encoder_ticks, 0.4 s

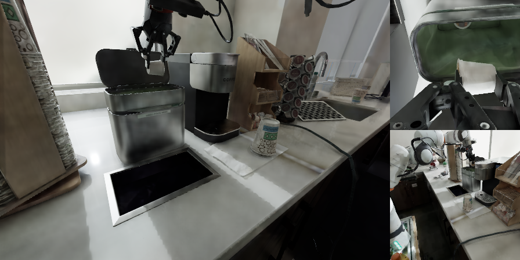R joints 22 44 1 -44 -5 104 24, 766 290 289, 28 3 -96, 3 100 4, 43. Camera 265 487 313, 74 -53 -42, -57 -82 3
2296,2550,2056,1544,1990,3235,2323,43

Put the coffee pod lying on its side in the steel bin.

2273,2569,2075,1516,2024,3259,2329,43
